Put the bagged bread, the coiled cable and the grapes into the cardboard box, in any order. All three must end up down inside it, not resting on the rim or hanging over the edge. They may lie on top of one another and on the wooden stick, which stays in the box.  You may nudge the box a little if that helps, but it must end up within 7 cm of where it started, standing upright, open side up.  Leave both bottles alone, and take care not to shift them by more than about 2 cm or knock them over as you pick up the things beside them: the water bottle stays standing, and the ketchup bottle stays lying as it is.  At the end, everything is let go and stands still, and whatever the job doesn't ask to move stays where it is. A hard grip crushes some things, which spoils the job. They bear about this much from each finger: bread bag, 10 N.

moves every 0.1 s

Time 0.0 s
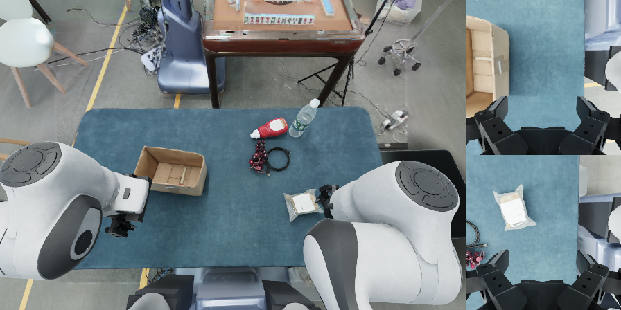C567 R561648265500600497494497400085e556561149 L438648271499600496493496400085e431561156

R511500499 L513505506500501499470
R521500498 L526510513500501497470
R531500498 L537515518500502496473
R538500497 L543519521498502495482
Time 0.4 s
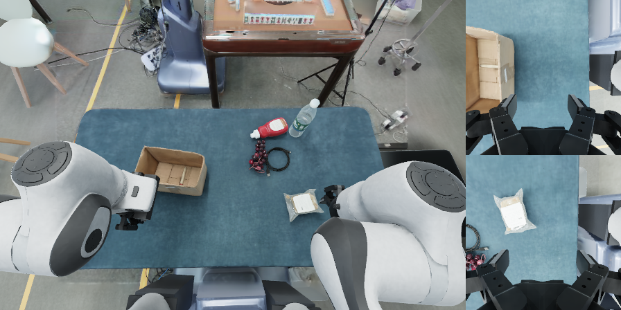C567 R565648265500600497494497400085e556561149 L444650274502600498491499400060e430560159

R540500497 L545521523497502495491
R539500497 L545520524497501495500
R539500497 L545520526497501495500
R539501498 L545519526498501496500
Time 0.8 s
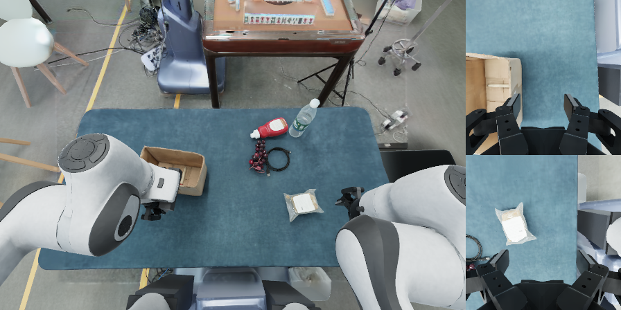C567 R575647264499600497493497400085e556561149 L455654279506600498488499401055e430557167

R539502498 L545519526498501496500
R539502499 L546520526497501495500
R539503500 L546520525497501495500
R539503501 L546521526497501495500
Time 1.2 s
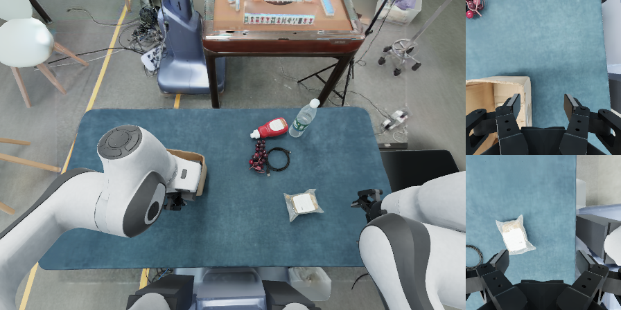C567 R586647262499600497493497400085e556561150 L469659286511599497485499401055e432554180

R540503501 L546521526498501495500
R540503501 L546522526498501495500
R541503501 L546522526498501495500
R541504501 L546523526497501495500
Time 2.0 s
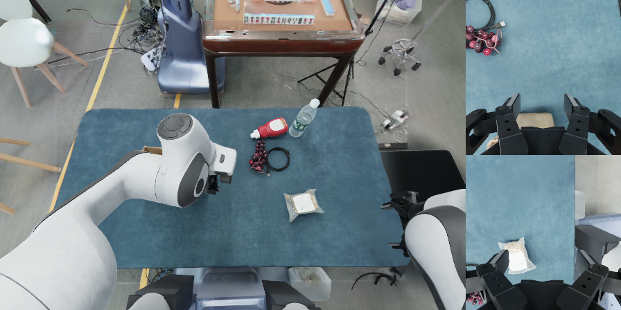C567 R606647261499600498493498400085e558558156 L493670299520598496480500402055e440555204

R542504500 L546525526498500496500
R542504500 L547526526498500496500
R542504500 L547526526498500496500
R542504500 L546526526498500497500
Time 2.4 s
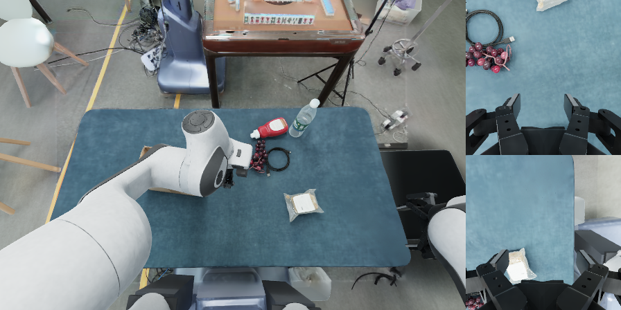C567 R617647261499600498493498400085e559557160 L505676305522597496479500402055e444558215

R542504500 L547527526498500497500
R542504500 L547527526498499497500
R542504500 L546528527498499497500
R543504499 L546528527498500497500
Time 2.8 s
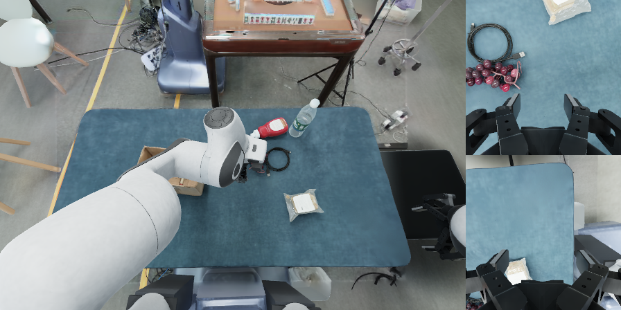C567 R627647260499600498493498400085e561556165 L517682311525597495478500402055e450563226

R543504499 L545529527498500497500
R543504499 L545529527
R532504500 L544528527499500498500
R522505501 L541527525
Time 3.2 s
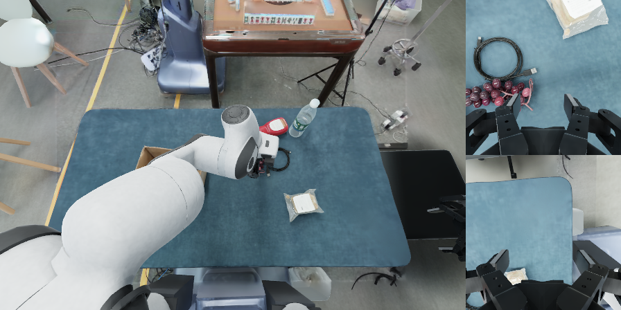C567 R636647259499600498493498400085e564555169 L527688316528596493477500403055e454569234

R512505502 L536524523500500499500
R508504503 L530521521
R506504502 L524517518500500499500
R506503502 L520514516
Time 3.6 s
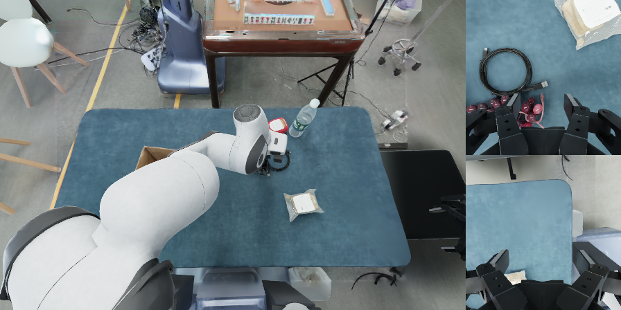C567 R638647260500600497494497400085e564555171 L537693321529595493477500403055e459576241

R505503501 L517512513
R504503501 L515511511
R502502500 L513511510
L512510509
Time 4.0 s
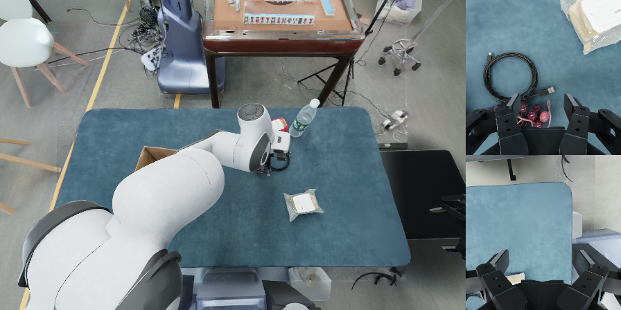C567 R639648260500600496494496400085e564554173 L540695323530595493477500403055e461579244

L512510509500500500500
L511510508
R499499501 L509508507
L507507506
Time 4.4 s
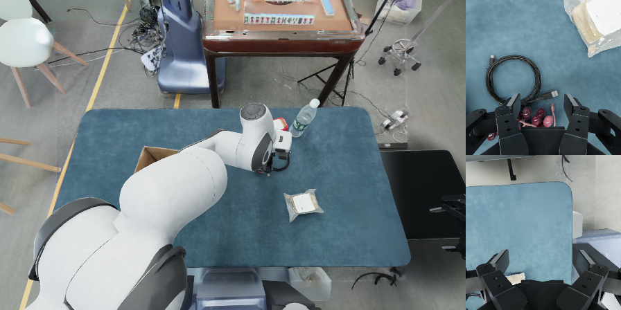C567 R639648260500600496494496400085e564554173 L542696325531595493476500403055e462581245

L505506505
L504505504
L504505503
L504505503
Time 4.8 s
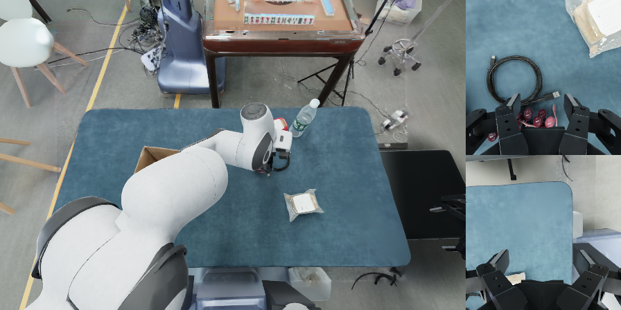C567 R639648260500600497494497400085e564554173 L542697325531595493476501403055e462581245

L503505502
L502503502
L501502501
hold
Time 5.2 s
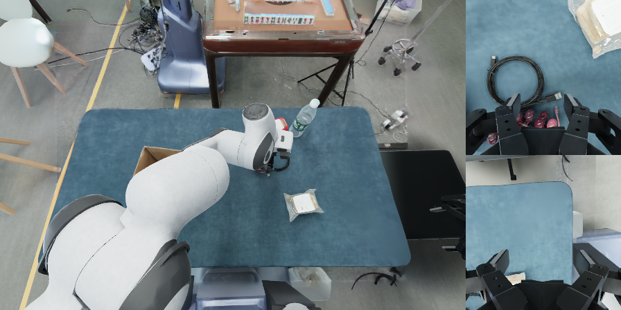C567 R639648260500600497494497400085e564554173 L543698326530595493477500403055e463583246

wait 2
L499499499
L499499499
L499499499
L499499499
L499499499
L499499499
L504512498
L509525498499501500500
L512535498
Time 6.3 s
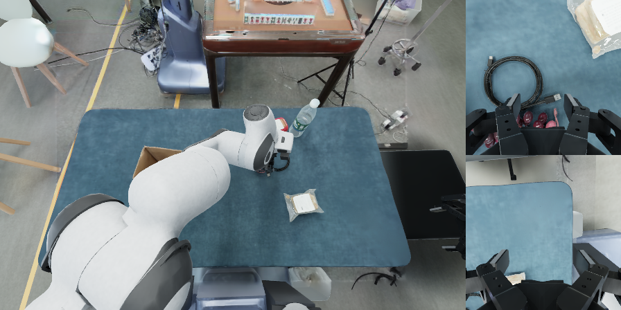C567 R639648260500600497494497400085e564554173 L544701325530595492476499403055e463584247

L514539500
L515536502
L514530504
L512524505
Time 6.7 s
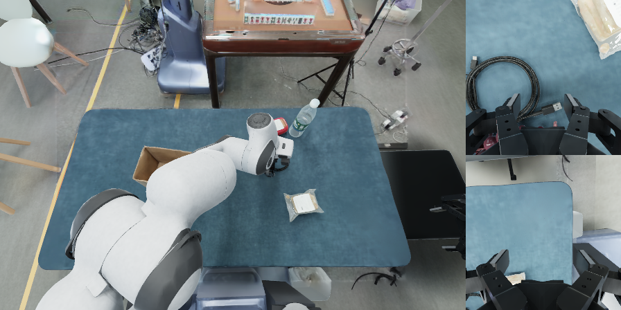C567 R639648260500600497494497400085e564554173 L546711323529595490475497403055e466590250

L510518506503500499500
L509514506503500499500
L508512505503500499500
L508512505
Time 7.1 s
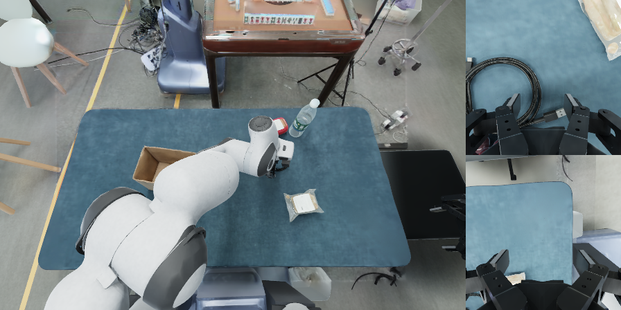C567 R639648260500600497494497400085e564554173 L548714323529595490475497403055e467593252

L507512504
L507513504
L506511504
L506508505
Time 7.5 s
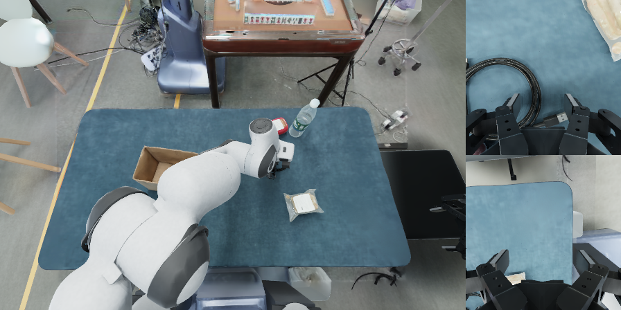C567 R639648260500600497494497400085e564554173 L549717323530595490475497403055e468594252

L505505505
L504504505
L504503505
L504503505
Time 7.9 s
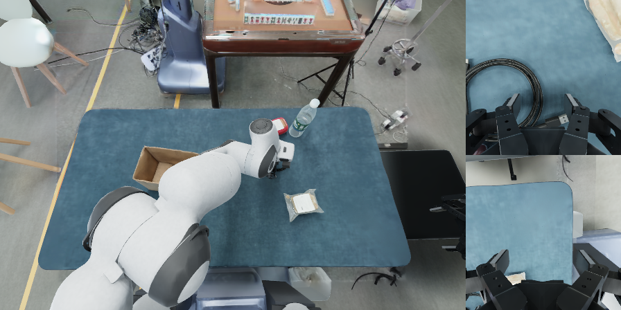C567 R639648260500600497494497400085e564554173 L549717324530595491475498403055e468595253

L503503503
L502503502
L500502502
L499501502
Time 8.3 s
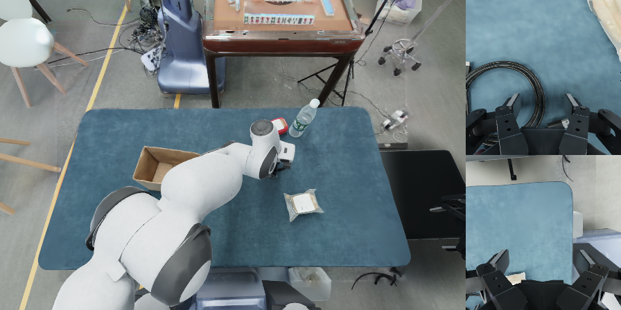C567 R639648260500600497494497400085e564554173 L550718324530595492475500403055e469595253

L498500502
hold
hold
hold
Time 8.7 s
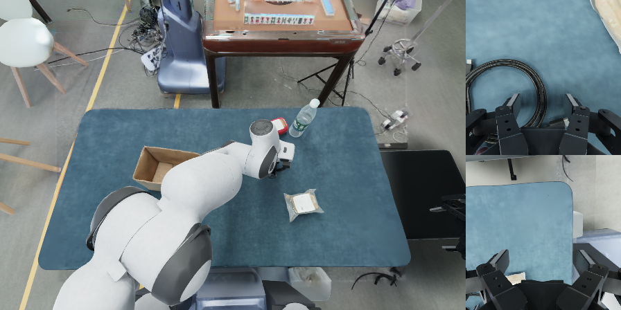C567 R639648260500600497494497400085e564554173 L550718325530595492476500403055e469595253

hold
hold
L500499499500500500460
L500499499500500500460
L500499499500500500460
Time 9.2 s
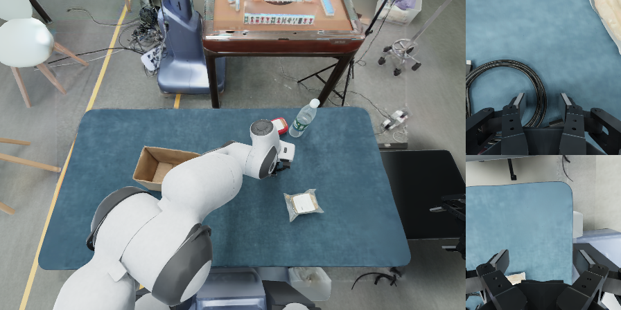C567 R639648260500600497494497400085e564554173 L550718325530595492476500403039e469595253

L499499499500500500460
L499500499500500500466
L498499498500500500475
L498500498500500500484
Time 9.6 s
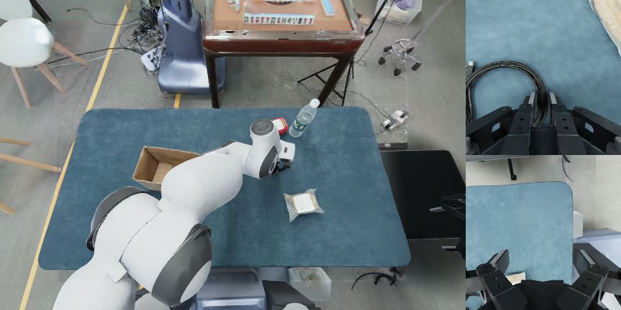C567 R639648260500600497494497400085e564554173 L550718325530595493475500403015e469595253

L498500498500500500485
L498500498500500500485
L498500498500500500485
L498500498
L498500498
L498500498
L498500498
L503487495
L508475492
L503451492
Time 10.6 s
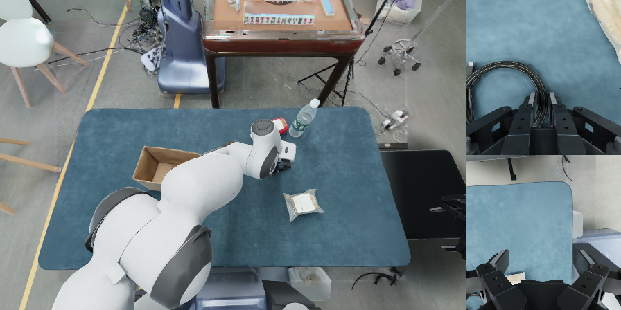C567 R639648260500600497494497400085e564554173 L551715324531595493475501403015e468593251

L496431492499501501490
L473426491499508503490
L452428489500515505490
L434437488501521506490
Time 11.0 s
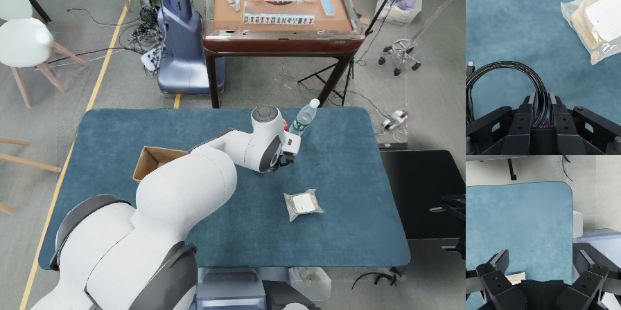C567 R639648260500600497494497400085e564554173 L546696324528596492466503406015e464583245

L426445486501523507490
L424449484501524507490
L427450482502525506490
L432452482502525506490
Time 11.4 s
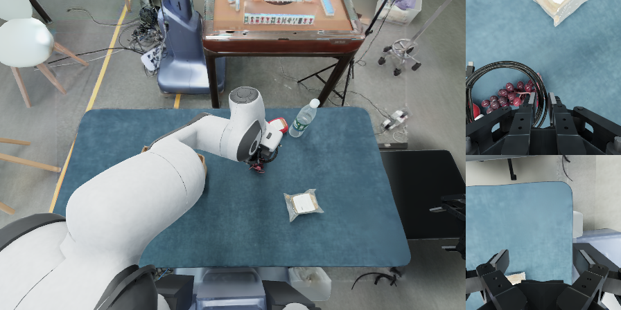C567 R639648260500600497494497400085e564554173 L527684323521597490448502415015e455572239

L435454482502524505490
L442462482501521505490
L447469484501519504490
L451475485501518504490
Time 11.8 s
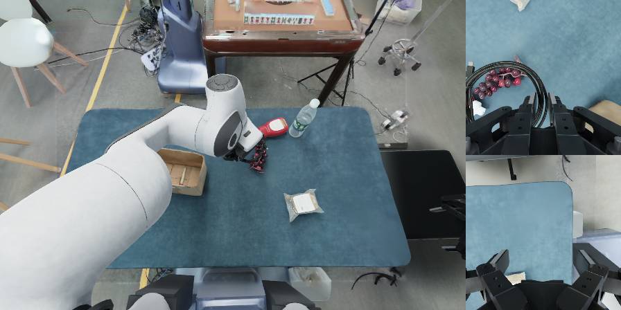C567 R639648260500600497494497400085e564554173 L508672321514598489430502428015e448565230

L452480486501517504490
L451484487502517503490
L450485488502516503490
L448488488502516503490
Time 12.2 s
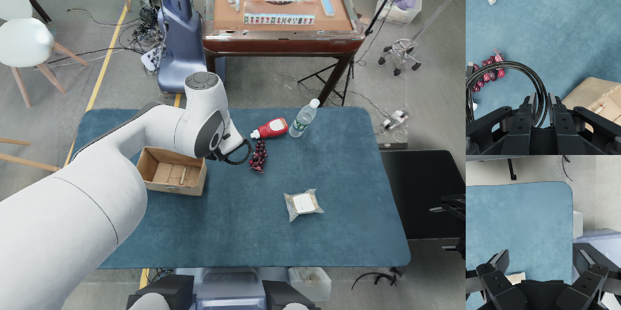C567 R639648260500600497494497400085e564554173 L493668319509599490418502442015e443560223

L447490488502516503490
L448492487502516503490
L448494488503516502490
L449494489503516502490
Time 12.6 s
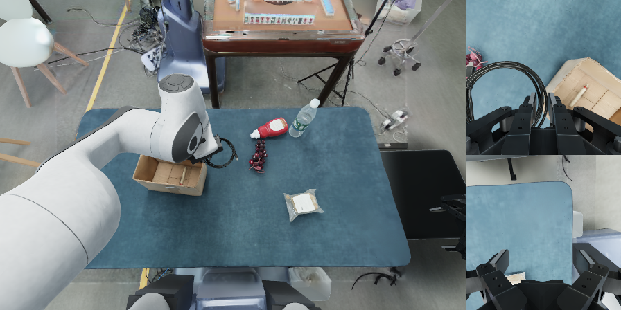C567 R639648260500600497494497400085e564554173 L477667317506599491410501456015e440558217

L450495490504516502490
L450495491504515502490
L451495491504515502490
L451495492504515502490
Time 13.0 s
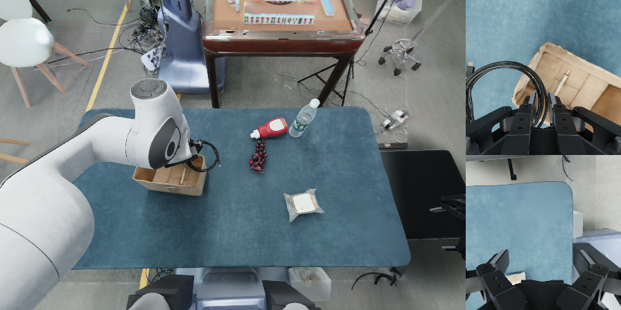C567 R639648260500600497494497400085e564554173 L462667315503600494405501470015e437556212

L454495492504515501490
L459495493504513501490
L466495494504511501490
L473495495503510501490
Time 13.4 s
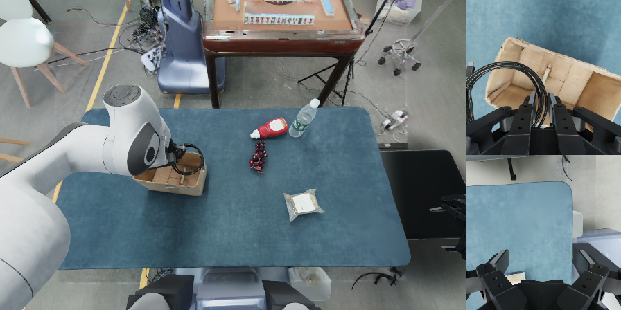C567 R639648260500600497494497400085e564554173 L451667314502600497402501481015e435555207

L478495495503508501490
L482496496502507501490
L488496497501505501490
L489496498501504501490
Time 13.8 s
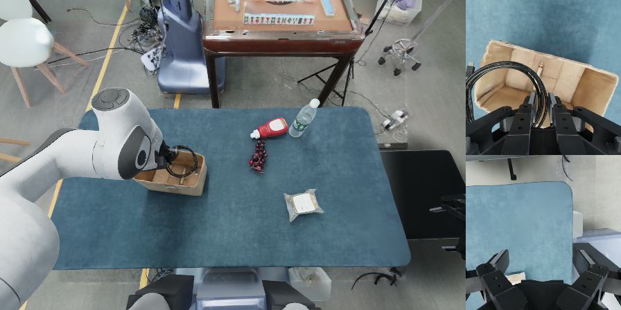C567 R639648260500600497494497400085e564554173 L446667313501600498401501487015e434554205

L490496499501503501490
L489496499502504501490
L487496499502504501490
L487496498501504501490
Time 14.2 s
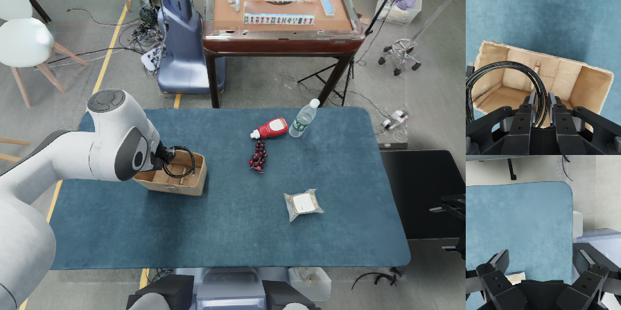C567 R639648260500600497494497400085e564554173 L443667312501600499400501491015e434554204

L489496498501503501490
L492496499
L495496500
L497496500
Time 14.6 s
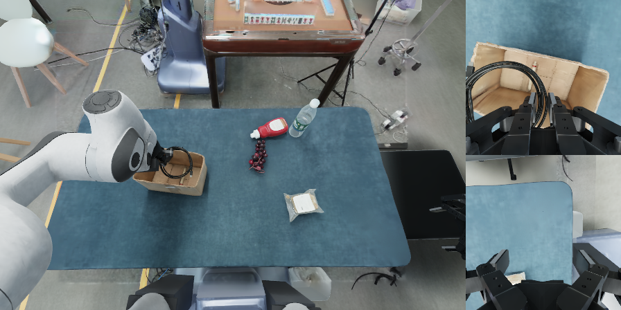C567 R639648260500600497494497400085e564554173 L442667312501600499400501492015e434554204

L497496500
L497496500
L498497499
L499498499
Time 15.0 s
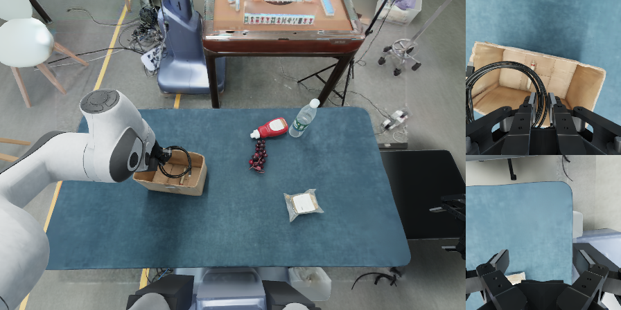C567 R639648260500600497494497400085e564554173 L441666312500600500400500493015e434554203

hold
hold
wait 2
L501510501499504500490
L500520502500508500490
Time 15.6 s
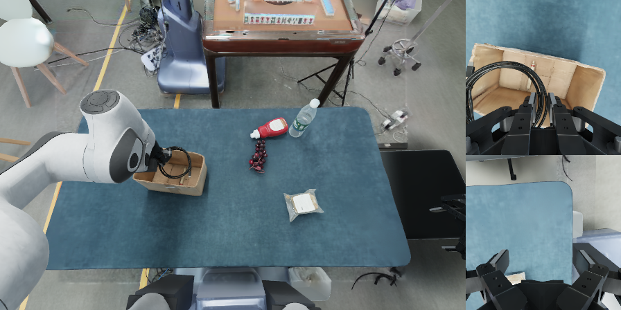C567 R639648260500600497494497400085e564554173 L441666312500600500400500495015e434554203

L500535503500507500490
L500546505500504500490
L500553505
L501555506
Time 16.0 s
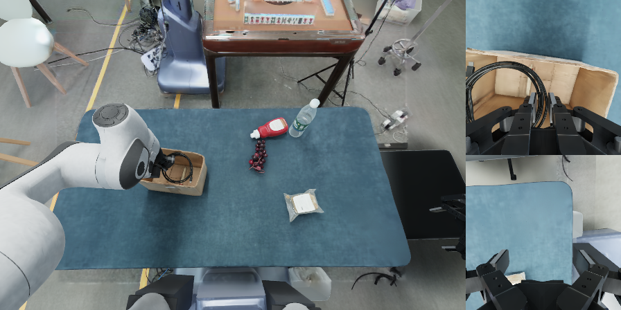C567 R639648260500600497494497400085e564554173 L441677311500600500400500500015e434555208

L501555507
L501555507
L501553507
L501549507
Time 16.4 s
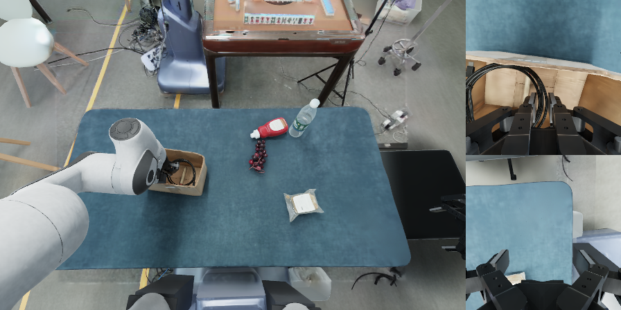C567 R639648260500600497494497400085e564554173 L441692311500600500400500500015e434558218

L500544507
L500537507
L500529507
L500524507
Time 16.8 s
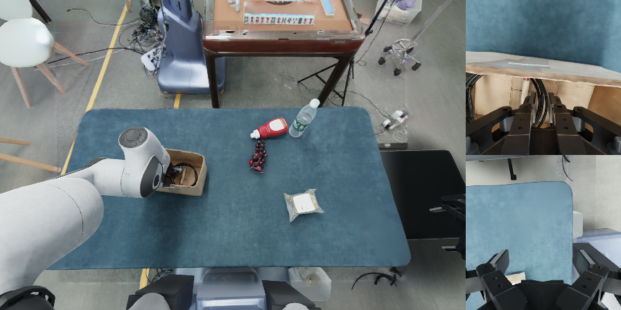C567 R639648260500600497494497400085e564554173 L441702311500600499400500501015e434561225

L500521507
L499518507
L499517507
L499517507
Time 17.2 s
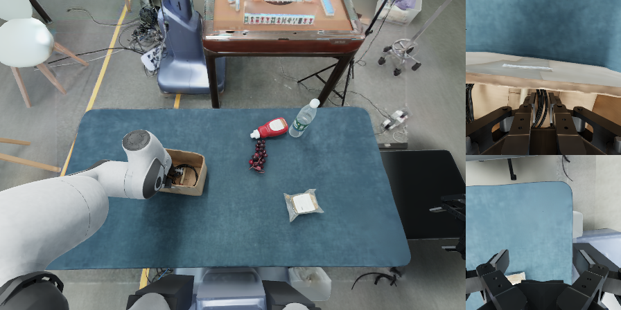C567 R639648260500600497494497400085e564554173 L441705311500600499400500501015e434562228

L499516507
L499515507
L499514507
L499511507
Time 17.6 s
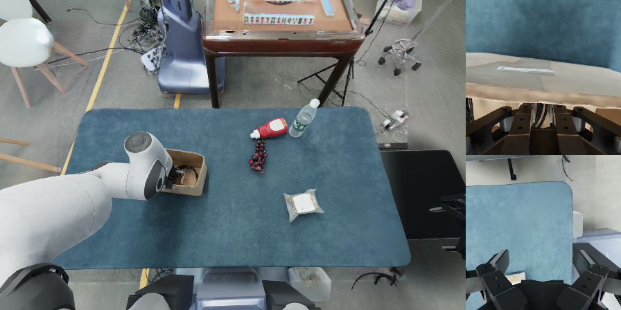C567 R639648260500600497494497400085e564554173 L441708311500600499400500501015e434563230

L499509507
L499508508
L499507508
L499507508
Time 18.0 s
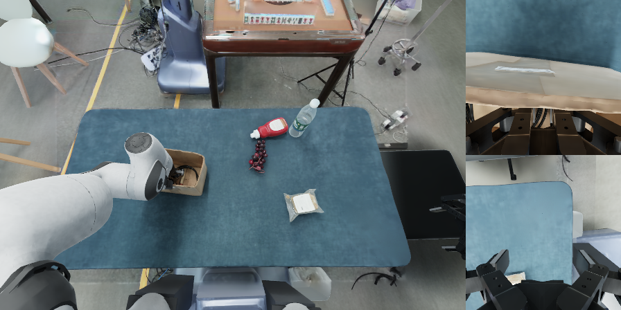C567 R639648260500600497494497400085e564554173 L441708311500600500400500501015e434563230

L499506507
L499505506
L499503504
L499501502
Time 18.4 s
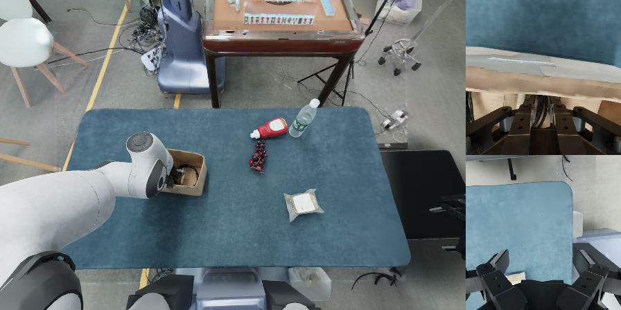C567 R639648260500600497494497400085e564554173 L441710313500600500400500500015e434565233

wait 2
L500498499
L501498499
L501498499
L501498499
L501498499
L501498499
L500498499
L500498499
L500498499
L500498499
L500499498
L500499498
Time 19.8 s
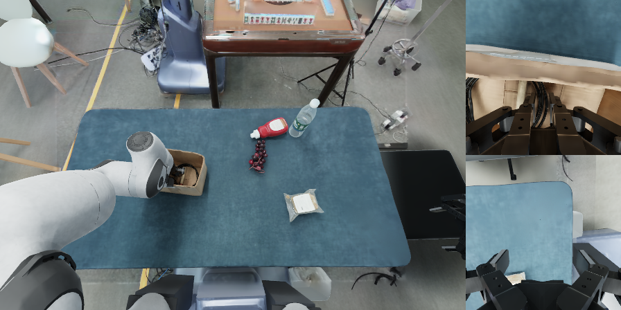C567 R639648260500600497494497400085e564554173 L441710313500600500400500500015e434565233

L500500498
L499500498
L500500498499500500540
L500500498499500500540
L500497498499501500540
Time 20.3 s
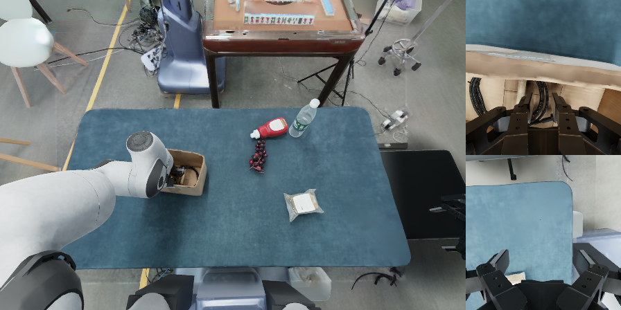C567 R639648260500600497494497400085e564554173 L441710313500600500400500500029e434564232

L500494498499501500540
L500469498500501500540
L500445498500501500540
L500425498500501500535
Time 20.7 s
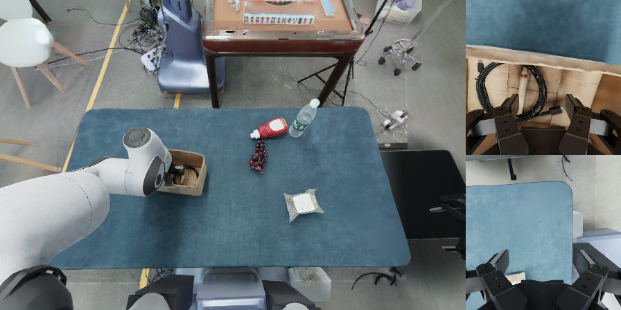C567 R639648260500600497494497400085e564554173 L441702313499600500400499500063e434562227

L501414498500501500527
L507413496500501499518
L513416495500501499509
L527439493500493498500
